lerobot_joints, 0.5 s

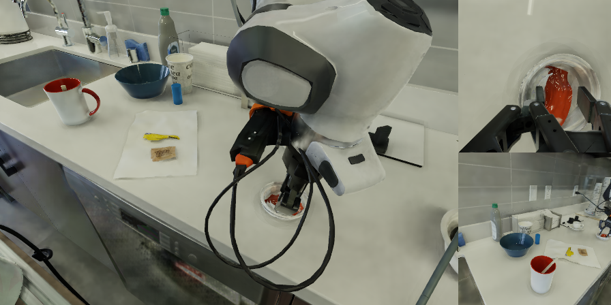R joints -2 26 -44 -126 46 132 3, 397 -351 26, 14 21 -97, 98 13 17, 42. Camera 66 -427 399, 67 40 -63, 51 -86 0
{"j1.pos": -2.3, "j2.pos": 25.8, "j3.pos": -44.3, "j4.pos": -125.8, "j5.pos": 45.8, "j6.pos": 132.2, "j7.pos": 3.2, "grip.pos": 47}

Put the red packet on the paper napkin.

{"j1.pos": -2.0, "j2.pos": 25.0, "j3.pos": -44.2, "j4.pos": -127.0, "j5.pos": 45.9, "j6.pos": 133.7, "j7.pos": 2.6, "grip.pos": 48}
